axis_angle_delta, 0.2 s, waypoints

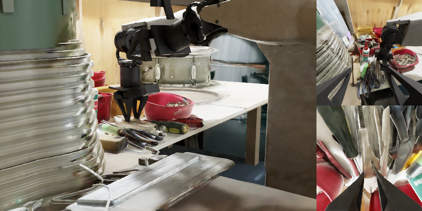R 434 167 32, -2 -3 -100, 31 95 -3, 30. L 306 276 218, 92 -14 -37, -15 -99 0, 89. Camera -266 1048 275, 56 -81 -18, -82 -57 0

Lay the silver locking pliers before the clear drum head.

right position: -0.4 -0.4 5.3; rotation: 0.63 -0.70 -0.34 1.7; gripper: 0.0
left position: 0.0 0.0 0.0
